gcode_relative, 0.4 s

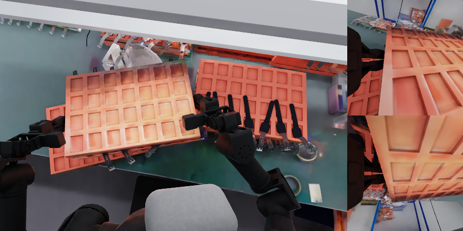R 519 1 251, 54 43 -72, 71 23 66, 0. L 345 497 244, 61 -18 -77, -79 -24 -57, 0. Camera 166 32 1125, 29 5 -96, 16 -99 0

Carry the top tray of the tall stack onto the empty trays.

T1 G91 G1 X-23.0 Y122.2 Z-27.3 A-0.1 B0.4 C3.6 S0.0
T2 G91 G1 X-46.5 Y114.5 Z-29.6 A0.2 B0.4 C3.8 S0.0
